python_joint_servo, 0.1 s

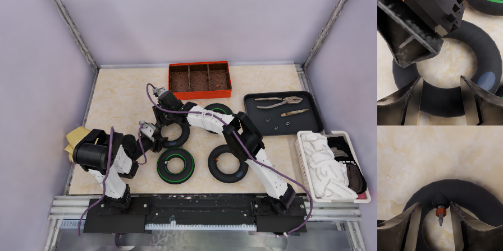R joints 51 136 110 -18 0 20, 372 176 58, 43 56 -71, 57 -78 -27, 39. L joints -12 100 6 81 28 8, 303 172 53, 75 -62 -21, -64 -77 -1, 50. Camera -160 10 979, 48 4 -88, 1 -100 -4
right.servo_j([0.894, 2.378, 1.914, -0.310, -0.005, 0.353])
right.gripper.move(0.039)
left.servo_j([-0.201, 1.750, 0.110, 1.409, 0.484, 0.133])
left.gripper.move(0.050)

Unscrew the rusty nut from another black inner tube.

right.servo_j([0.842, 2.352, 1.802, -0.231, -0.070, 0.875])
left.servo_j([-0.202, 1.765, 0.100, 1.316, 0.485, 0.127])
